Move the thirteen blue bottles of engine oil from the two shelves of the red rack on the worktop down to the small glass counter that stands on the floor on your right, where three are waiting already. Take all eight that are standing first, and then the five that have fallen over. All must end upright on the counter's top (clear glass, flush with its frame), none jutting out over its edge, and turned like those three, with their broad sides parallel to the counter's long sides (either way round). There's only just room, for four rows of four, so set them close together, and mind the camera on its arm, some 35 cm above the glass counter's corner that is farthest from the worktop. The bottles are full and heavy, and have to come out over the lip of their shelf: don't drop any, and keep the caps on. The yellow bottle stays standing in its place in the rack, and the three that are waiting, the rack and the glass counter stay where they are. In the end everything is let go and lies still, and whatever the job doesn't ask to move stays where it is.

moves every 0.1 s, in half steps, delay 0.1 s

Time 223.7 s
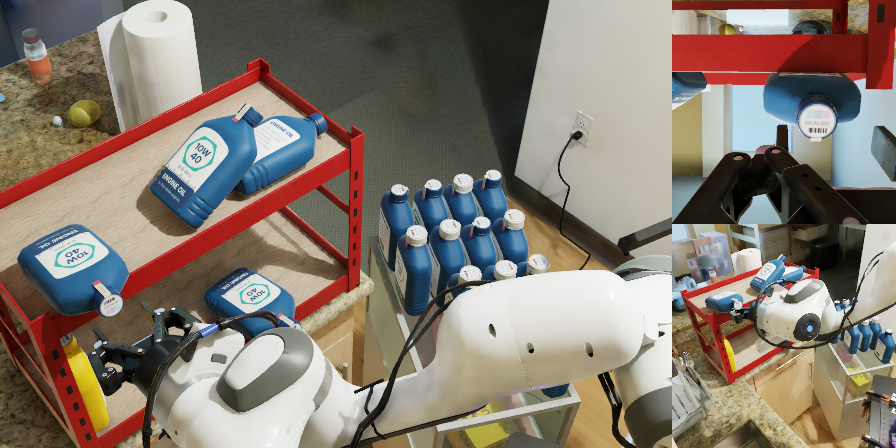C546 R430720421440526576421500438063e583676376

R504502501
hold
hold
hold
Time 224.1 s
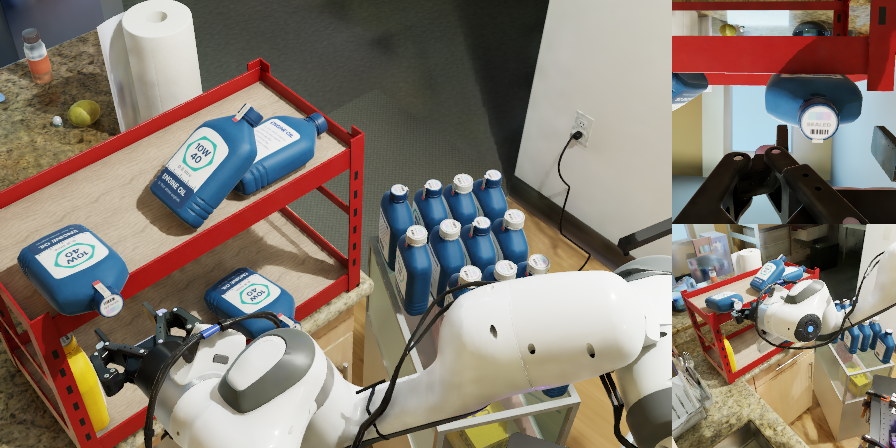C546 R430720421441526576421500438063e583676376

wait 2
R488504513
R479506527501498498500
R464510544501496498500
R451514554
R445518553
R440518547
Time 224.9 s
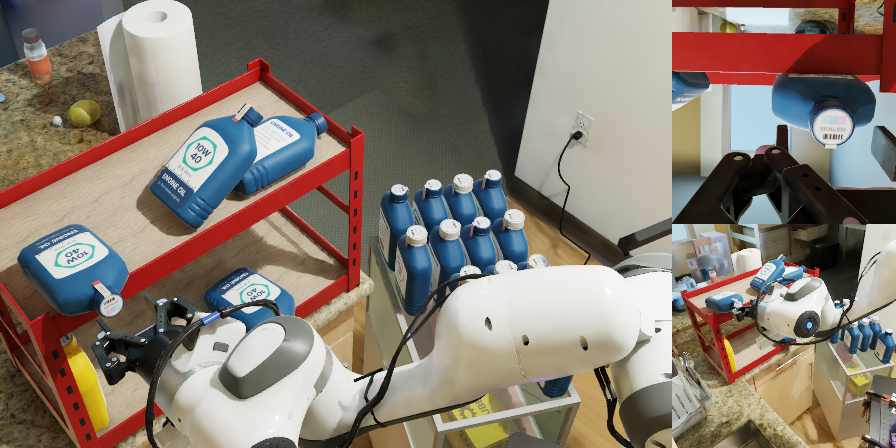C546 R429721426440526576422501438063e582676377

R446516534
R451512525
R460506515
R468504509
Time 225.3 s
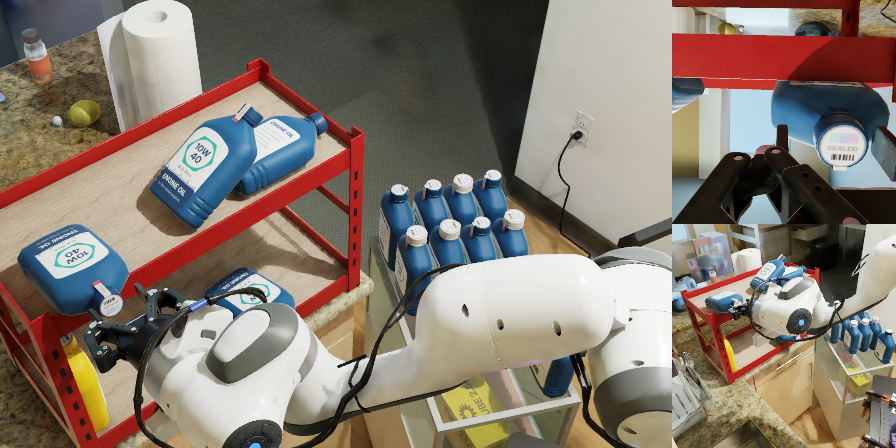C546 R425723431440526576422502438063e578678380

R473502507
R475502505
R477502506
R477502506
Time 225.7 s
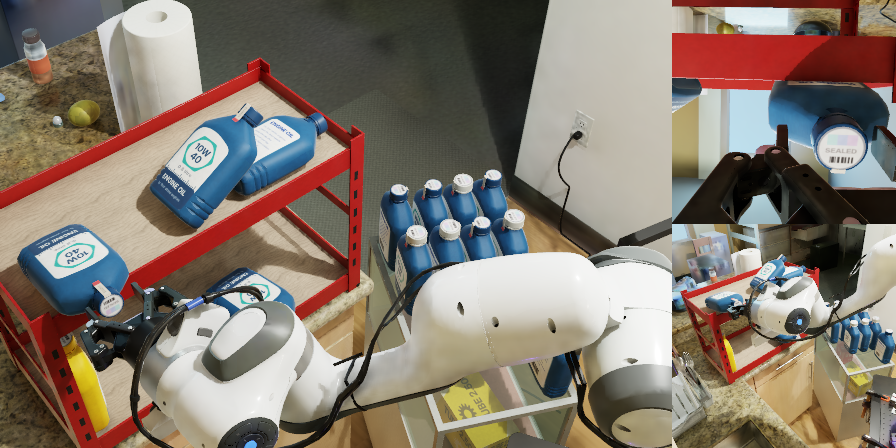C546 R424723432440526576422501438063e576678381

R480504504
R485504502
R490502499
R495500496
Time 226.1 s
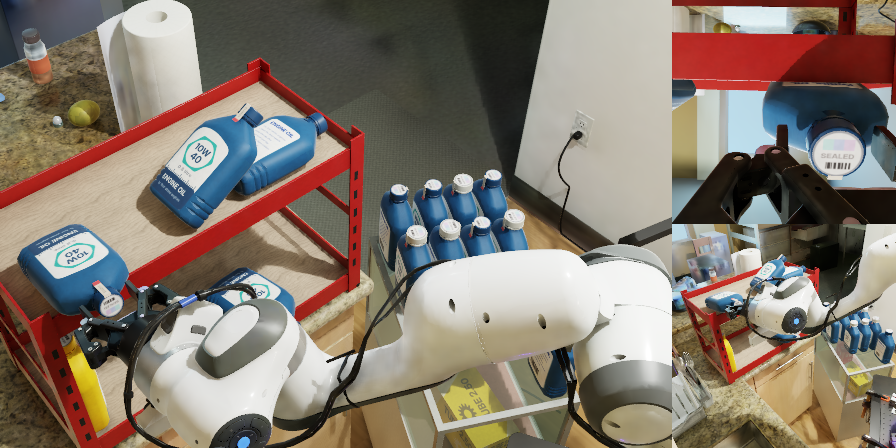C546 R422724433440526575422501437063e575679382

R499498496
R503496497
R504498499
R506498502
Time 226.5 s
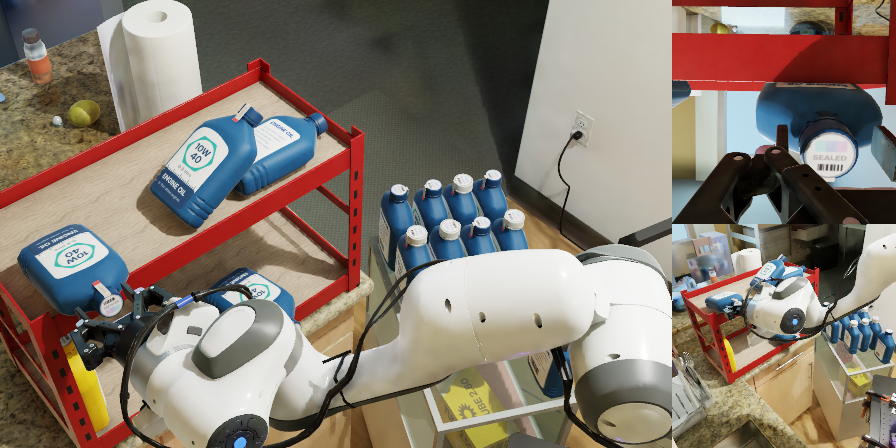C546 R420724432439526575423501437063e574679383

R506498502
R506498502
R506498500
R506498500
R506498500
R506498500502500501460
R506498500502500501460
R506498500500500500460
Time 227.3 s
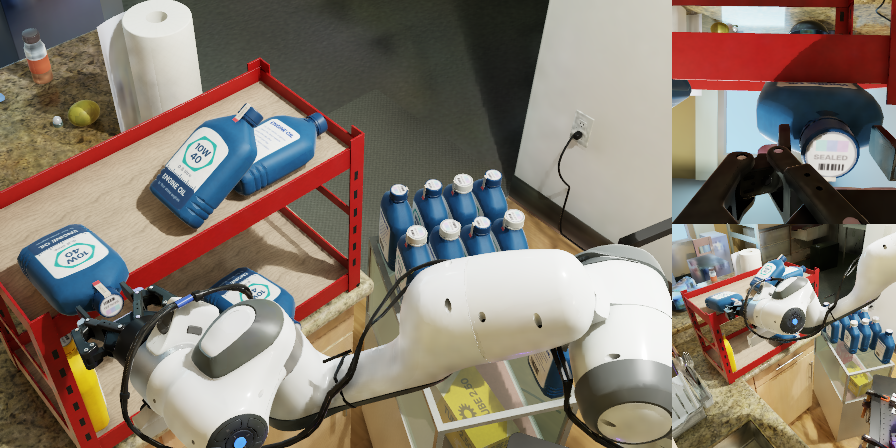C546 R421723432439526575423501437055e574679383

R506500500500500500460
R504502499500500500460
R504502499500500500462
R504502499500500500463
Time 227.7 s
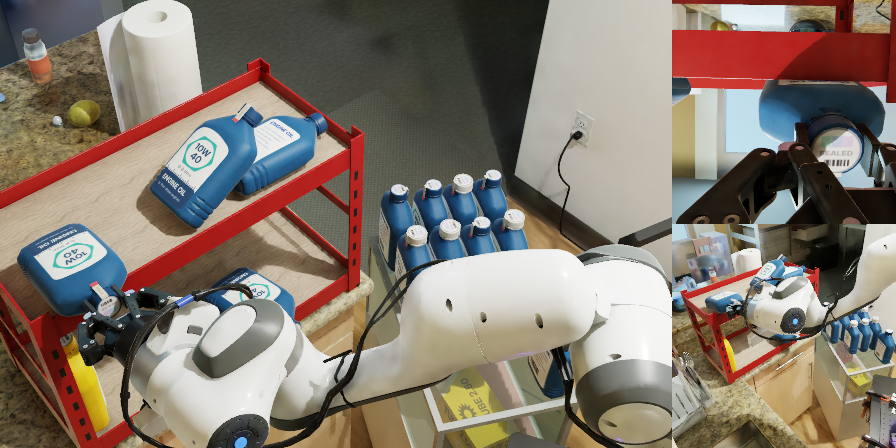C546 R421723432439526575423501437038e574679383

R504502499500500500463
R504502499
R504502501
R504502501
R504502501
R499486510
R496470520
R493452529
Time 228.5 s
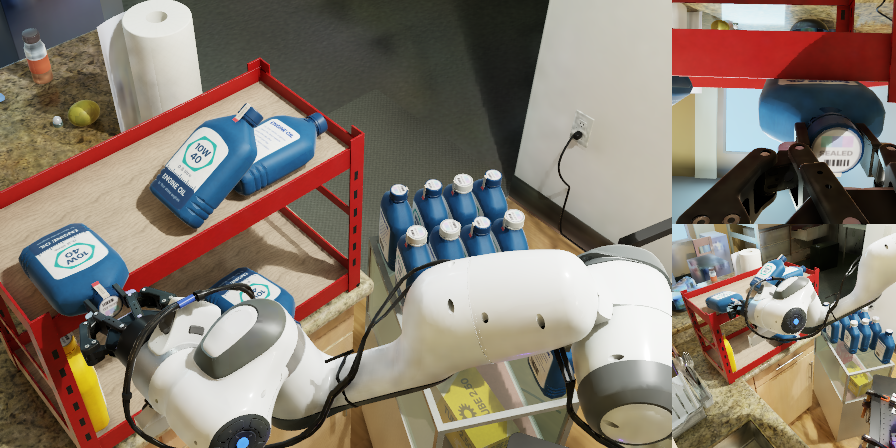C546 R421723432439526575423502437038e575679382

R488434540
R484416547
R479404550
R475400549
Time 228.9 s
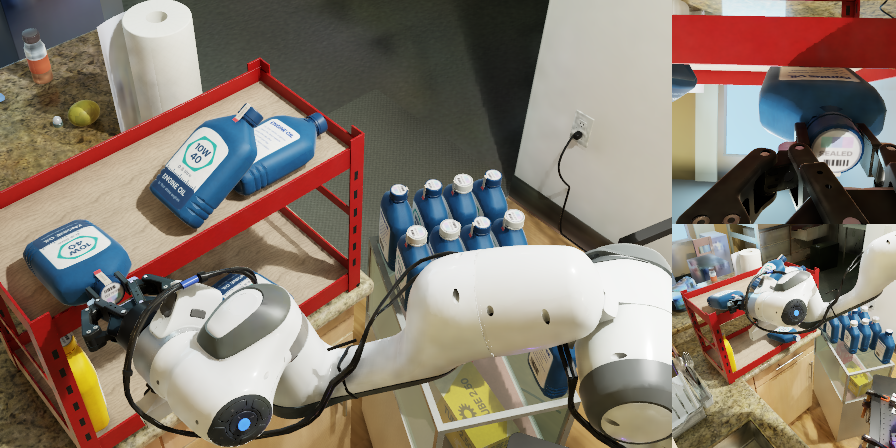C546 R422719436439527575423501437038e575678383

R473400548
R471400548499500502490
R469398547
R465398546
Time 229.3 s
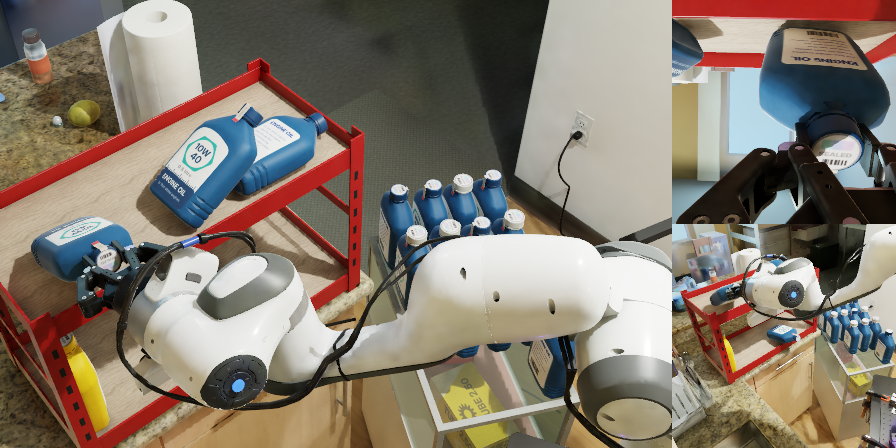C546 R421710442440528575422502438038e576678384

R462398545
R460400544
R457402546
R469394543501498502490
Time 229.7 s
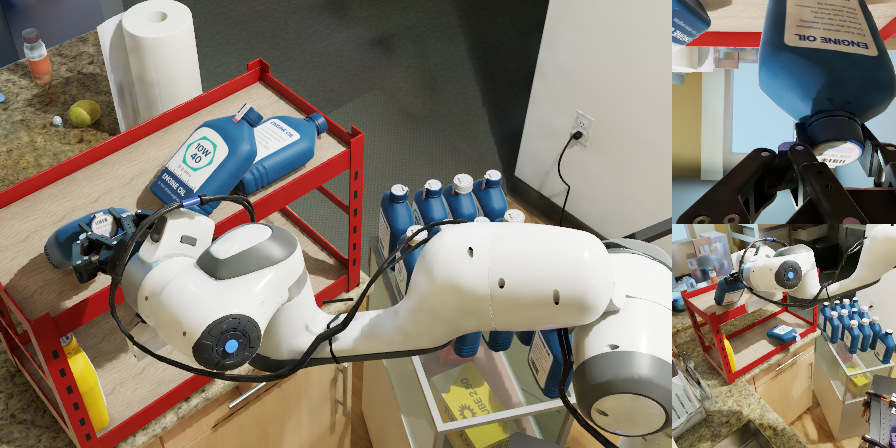C546 R421700447441528576421502438038e575679385

R482384540501500504490
R512374531503508505490
R539364522503514505490
R584380504498526501490
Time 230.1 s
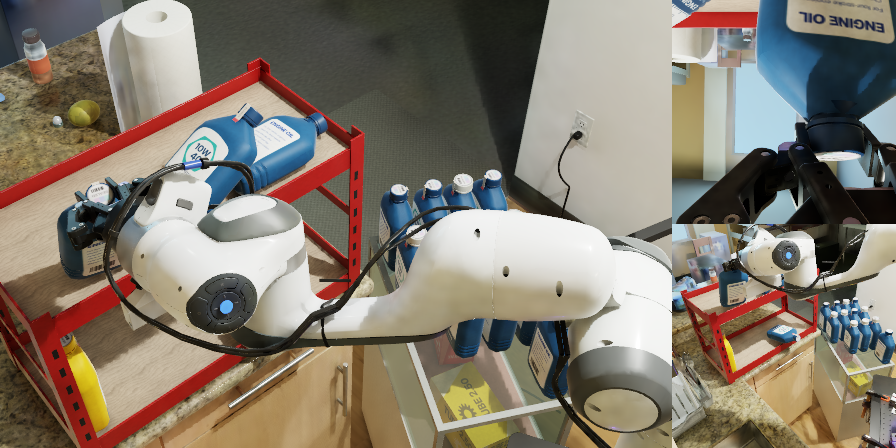C546 R422690452443529577420501440038e575679385

R619398485492536498490
R647442468487544494490
R661484456482548490490
R663530469481550492490
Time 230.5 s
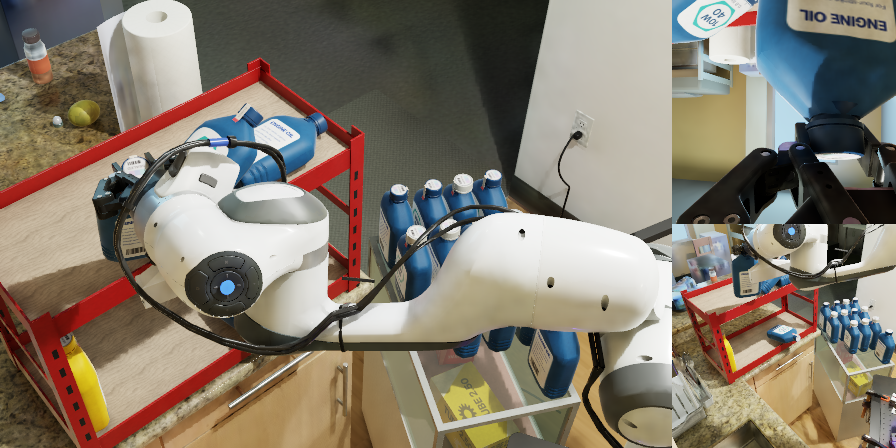C546 R438681451458534584410500456037e582677380

R660558487481552494490
R649576511485554500490
R641586525487554502490
R630588534490552505490
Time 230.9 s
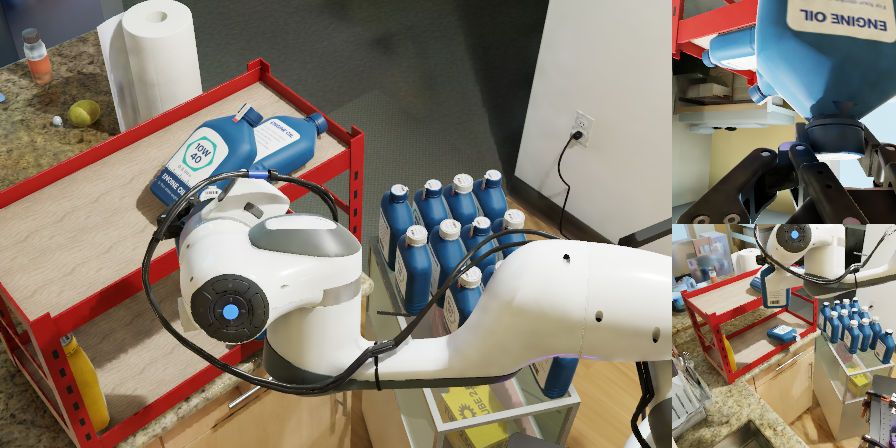C546 R462693449484545588402502481037e591675373

R626588539492552506490
R625586543494552507490
R624584541494552507490
R622582540494550507490
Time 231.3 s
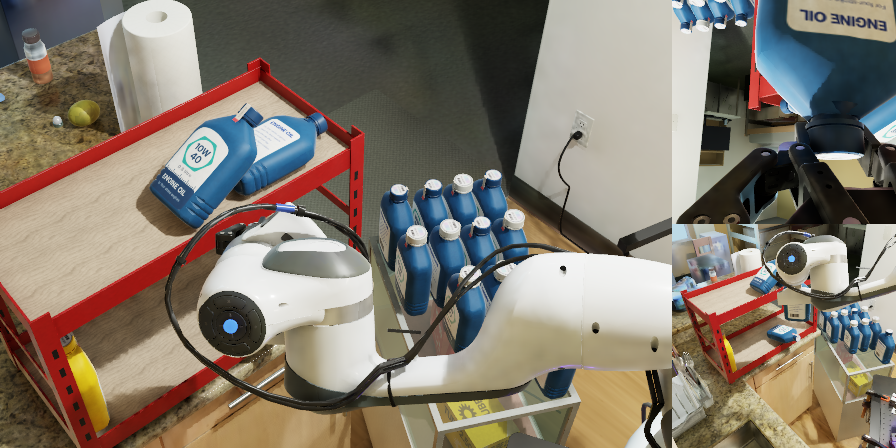C546 R482713455509550586400502509037e593675371

R620580538494550507490
R620580538496548507490
R618580537496548505490
R618580537498546506490
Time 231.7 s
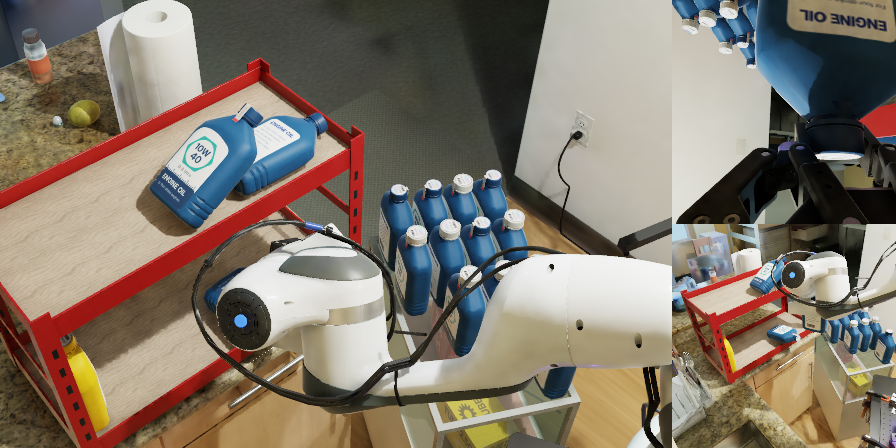C546 R502731462530554578406502534037e594675372

R616580537499546504490
R614580536501546504490
R613580535501544502490
R610582539501544502490
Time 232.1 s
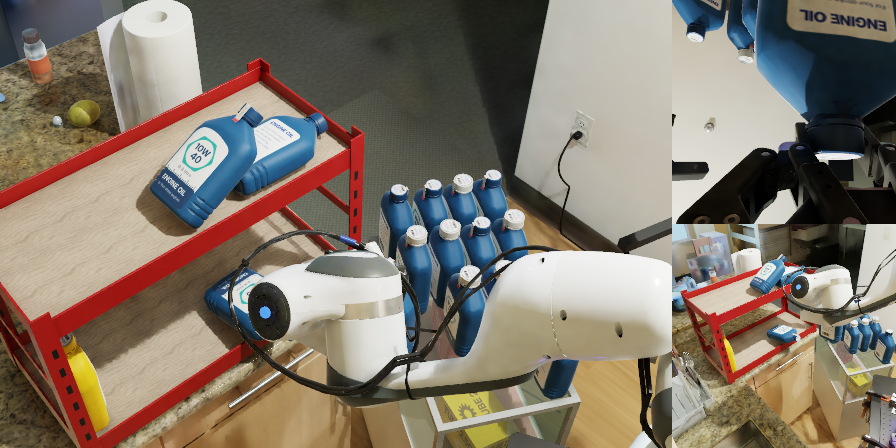C546 R523749468547556568417502556037e594675373

R607586540501544502490
R602588545501542502490
R598592548503542503490
R596594549503540503490
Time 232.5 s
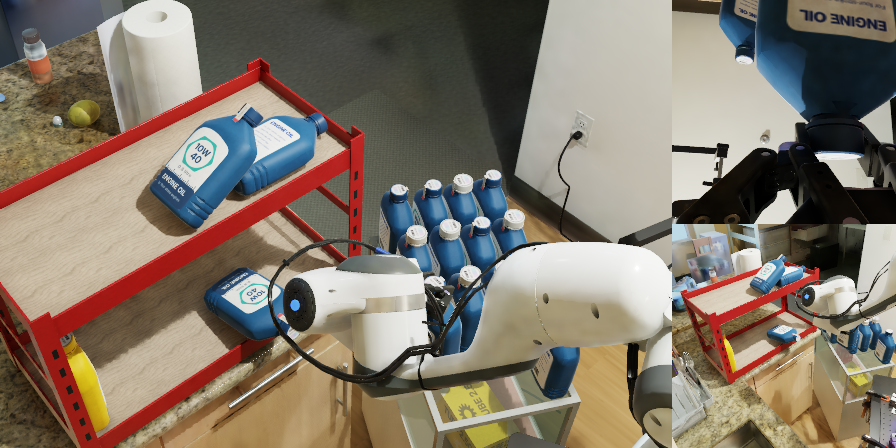C546 R544765472562556555432503573037e592675377

R595594553506540502490
R594594557506538502490
R594594561506538500490
R591592565507536498490
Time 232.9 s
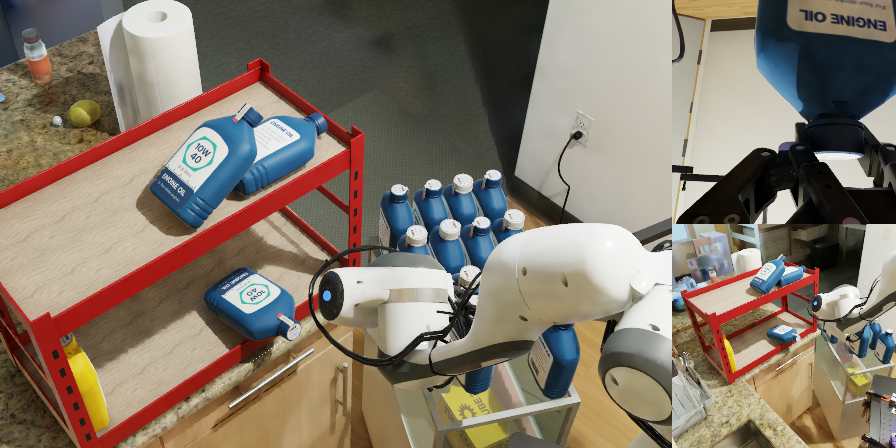C546 R563783476572557539450503587037e588676385

R591590567507534498490
R575576564507530498490
R563566560507526498490
R540542556507520498490
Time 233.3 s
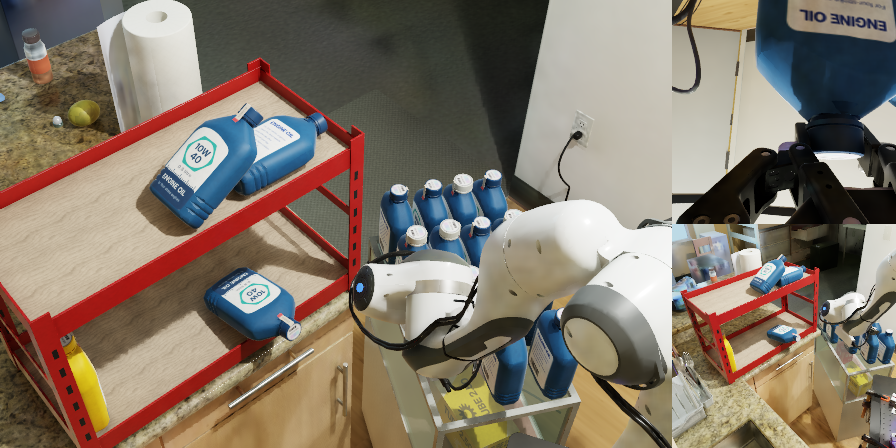C546 R580799481579556525467503594037e584678397

R520526554507514498490
R500506550507506498490
R486492546507502498490
R479484542507500498490
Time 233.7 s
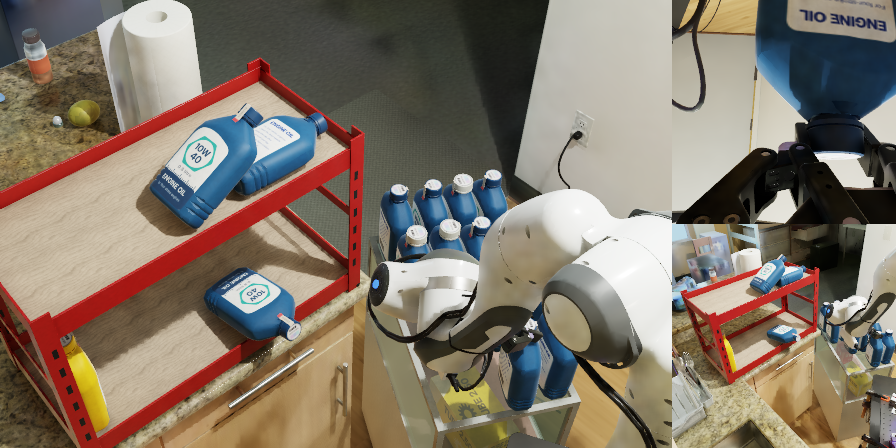C546 R587806483581556519475503597037e582681404

R478480539507498498490
R480478538507498498490
R481480536507498498490
R482482532505498497490
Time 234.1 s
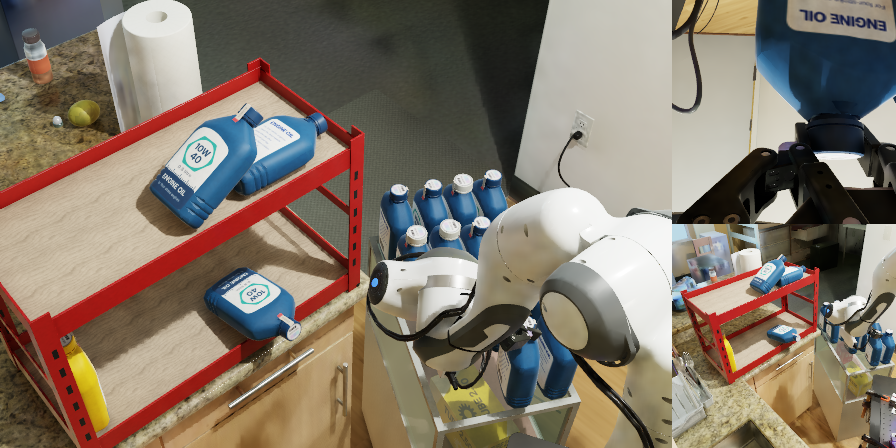C546 R587806484580556520475502597037e581681405

R487486521
R495492509
R500496500
R503498497
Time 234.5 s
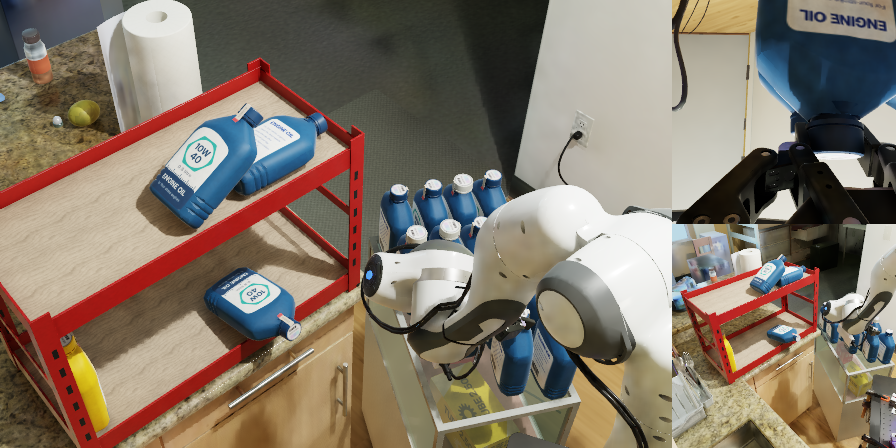C546 R584804488580556521475500597037e581682406

R504498495
R503498497
hold
hold
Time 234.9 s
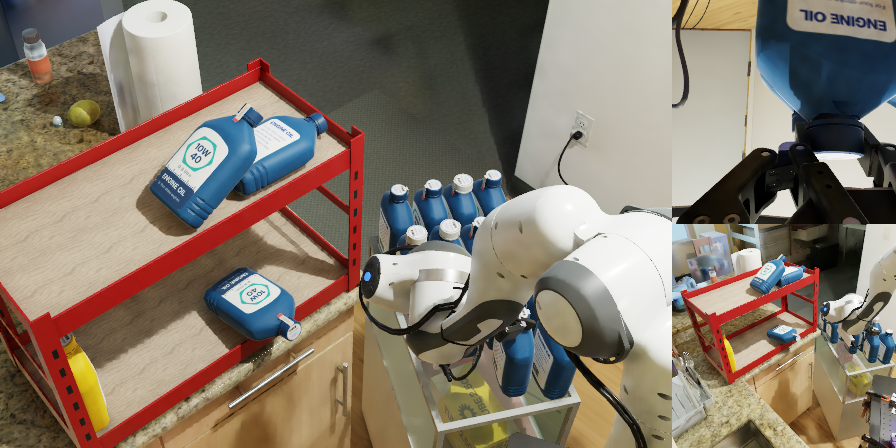C546 R585804488581555521475500597037e580682406

hold
R508506500497494503490
R514512502494488505490
R520522504491482508490
R524530503488478511490
R521526500488480511490
R519518499490484512490
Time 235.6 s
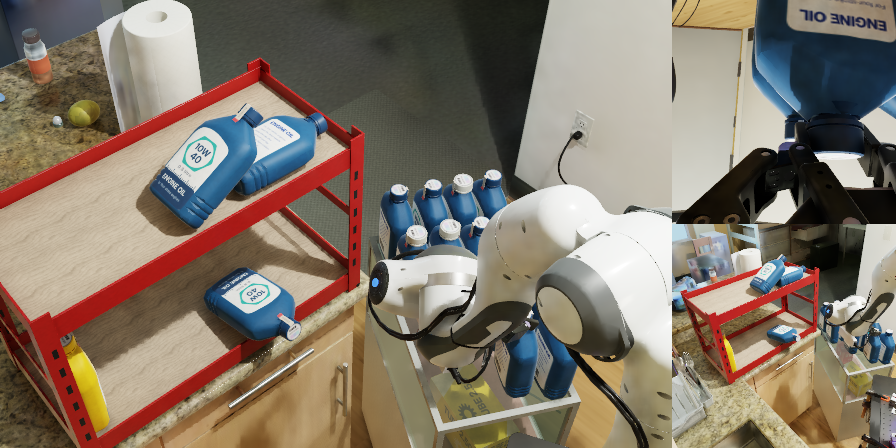C546 R587807490579555525469502595037e581682407

R513512500493488510490
R510512503495490509490
R507512504495492509490
R506516502496494507490
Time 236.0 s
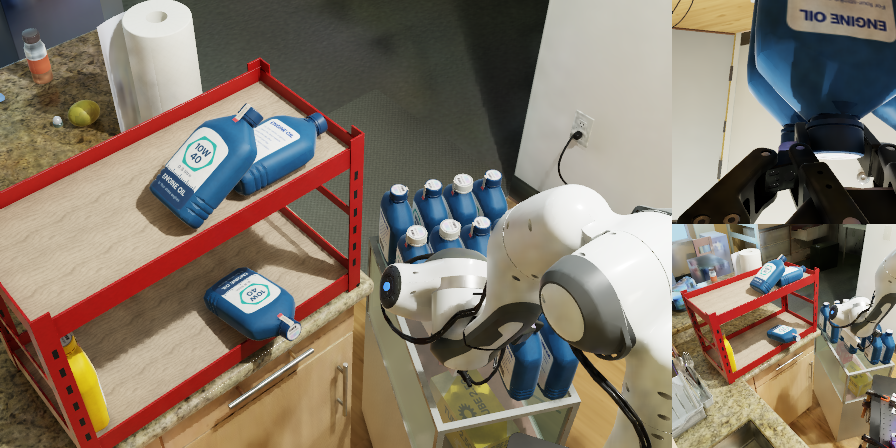C546 R589809491577557527465503594037e582682407

R504520499494494507490
R501518496494494507490
R501516496494496507490
R501514496494496507490
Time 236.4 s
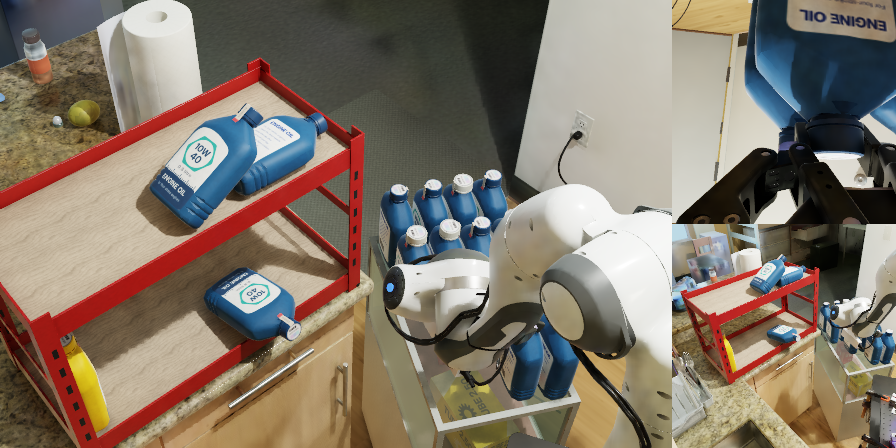C546 R590810491577558528464503593037e583682407

R501512498496496505490
R501512498496496505490
R501512498496496505490
R501510496496498505490
R501506498
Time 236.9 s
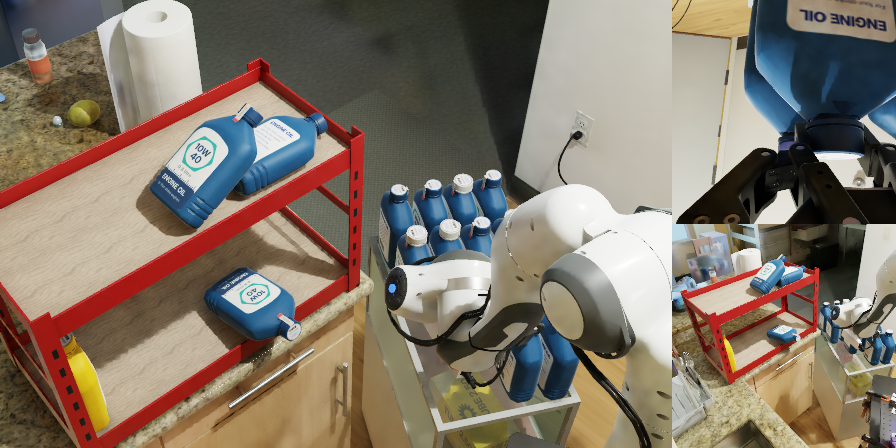C546 R590811491576559528463503593037e583682407

R497504497
R497504495
R495504494
R495504494
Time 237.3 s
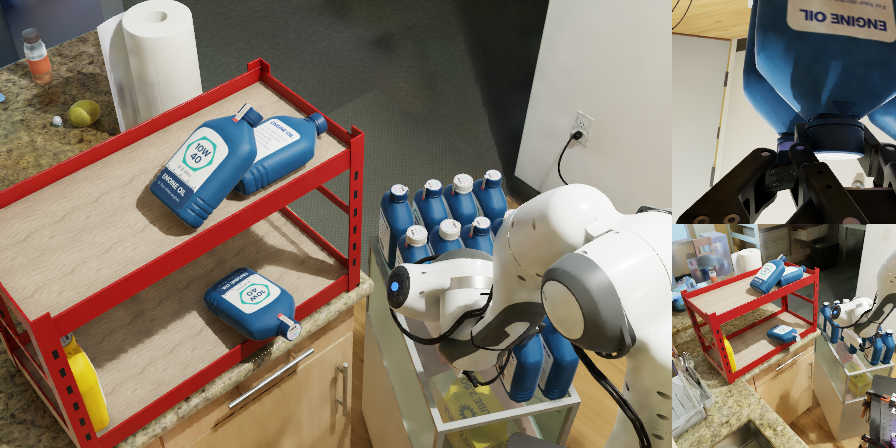C546 R590811491575560528463503593037e583682407

R497504495
R497504495
R497504495
R497504497
R497502497
R497502497
R499502498498500499526
R499502498498500499526
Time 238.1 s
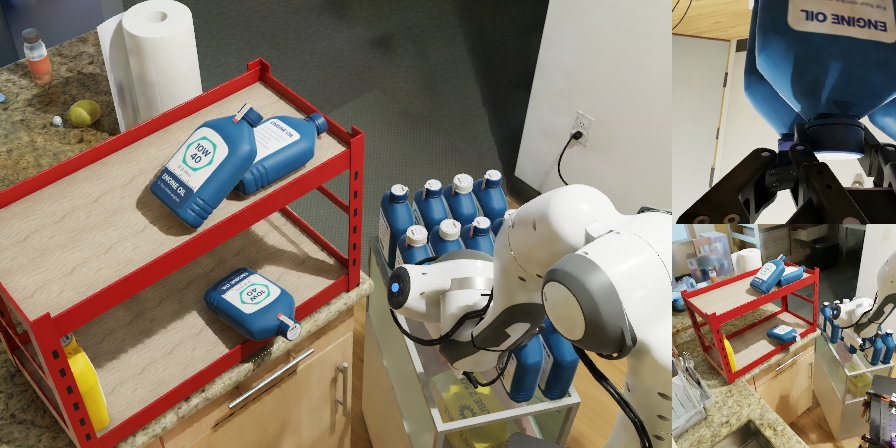C546 R590812491575560528463503593037e583682406

R499502498498500499526
R499502498500500500519
R502502499500502500509
R502502499
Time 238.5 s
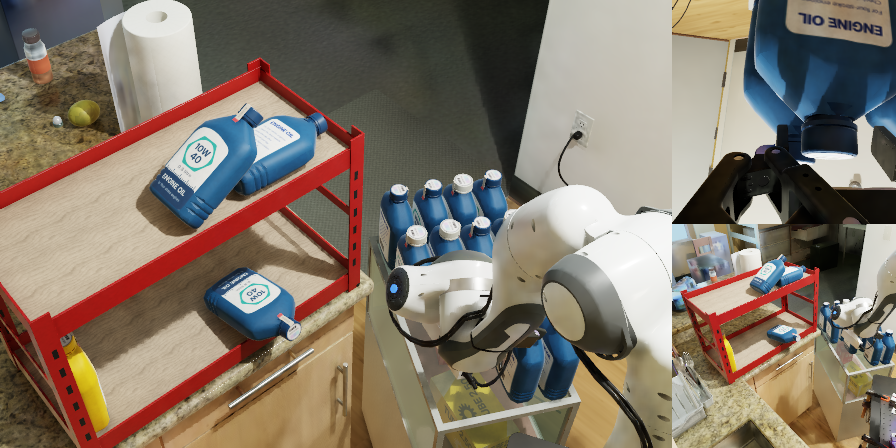C546 R589812491575560529462504592063e583681406

R504502499
R504502499
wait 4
R502480501
R500460500
R486434498499490502500
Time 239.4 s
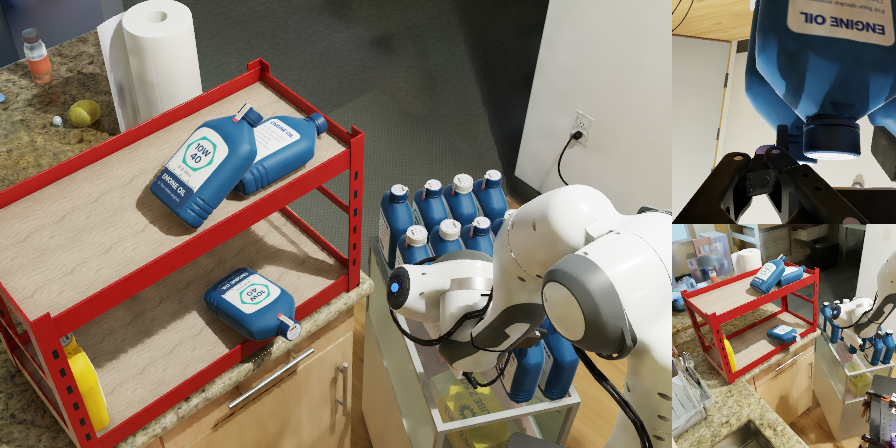C546 R590811491575560528463504593063e583681405

R475412495499482502500
R450414485494464505500
R430426475491450508500
R417440471488440511500
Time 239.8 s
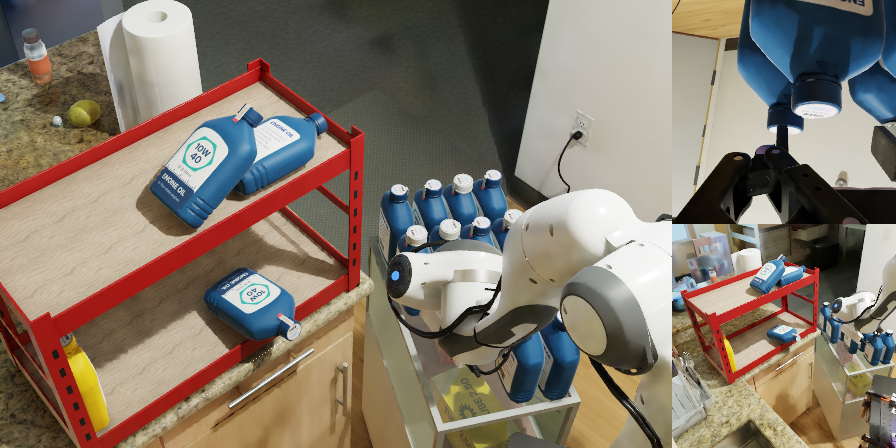C546 R585802492571562533454504589063e587678398

R415446471488434513500
R418448474486432511500
R421448477486432511500
R419450478486432511500
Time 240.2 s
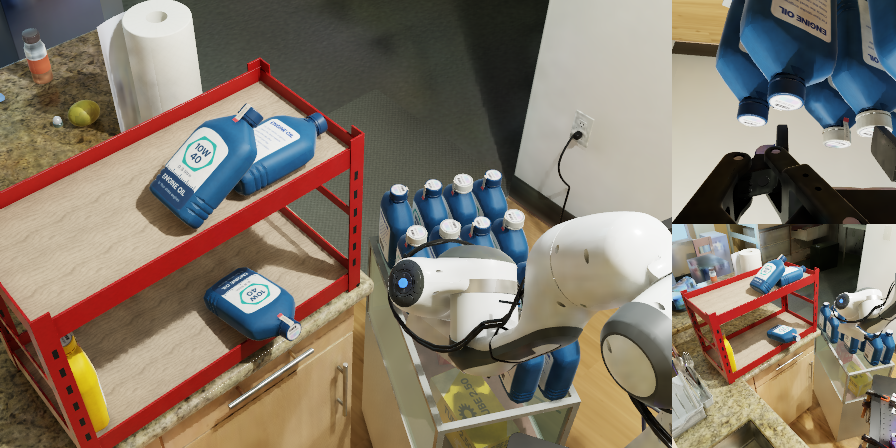C546 R572796489553570547430506571063e594675384

R419452478486432511500
R415456477486432511500
R409460475485434510500
R400466472485434508500
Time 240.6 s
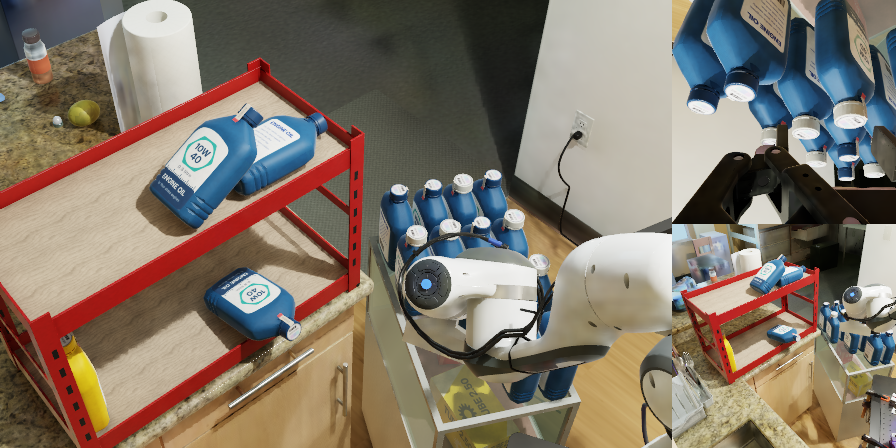C546 R559789487531577556410505543063e601675374

R393470475485434508500
R383480474484434506500
R374486473484434504500
R363494476485432502500
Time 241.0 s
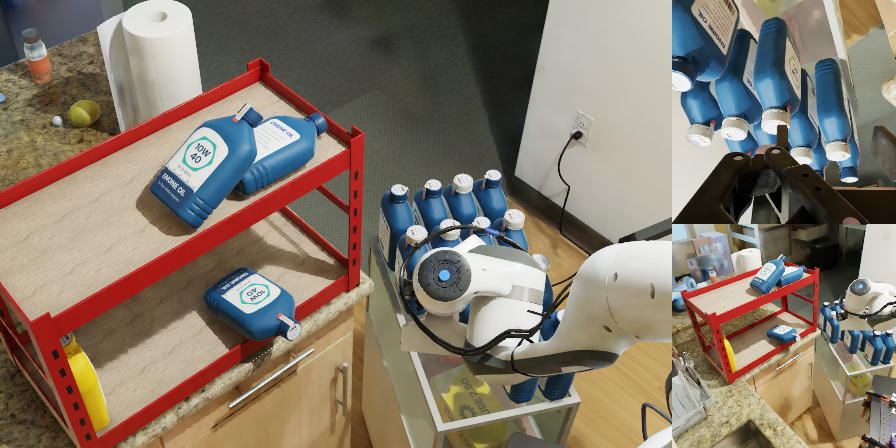C546 R543785483508582556401502511063e606675372

R352500479485432500500
R342508484488432499500
R334518490488434497500
R326530495491434495500
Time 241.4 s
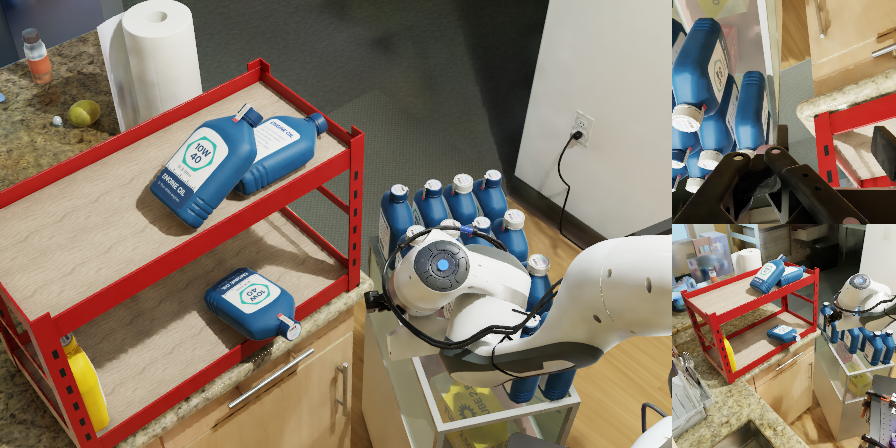C546 R523783478488586550403499477063e605675376

R322538495495434494500
R329548499501436496500
R337558502506440500500
R369554505508452500500
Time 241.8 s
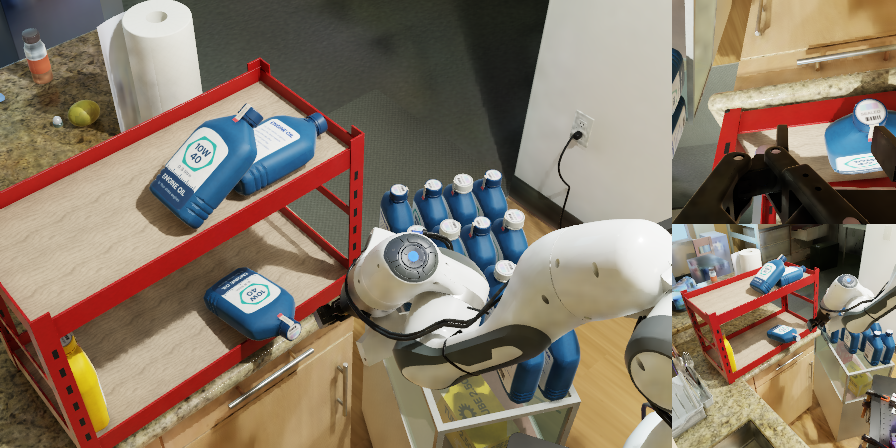C546 R499786474472587541415498447063e595675385

R397550509508464500500
R435536510507478498500
R460522509505486497500
R475514507503492497500
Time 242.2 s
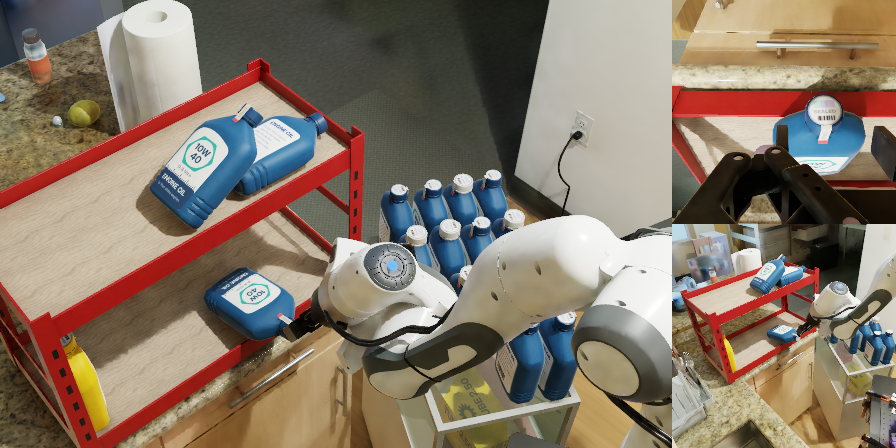C546 R486791474464585538425498433063e584677391

R482508505
R485508502
R485510502
R487512500
